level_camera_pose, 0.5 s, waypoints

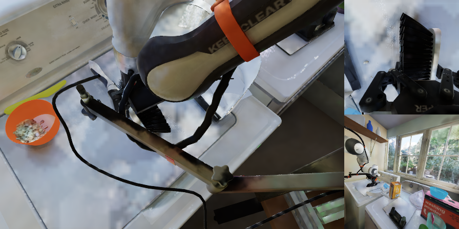R -81 506 278, -9 99 -9, -84 -13 -53, 72. Camera 533, 0 89 46, 100 0 0
R480626319491599491416487447072

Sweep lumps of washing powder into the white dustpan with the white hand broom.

R480627319491599491416487447032
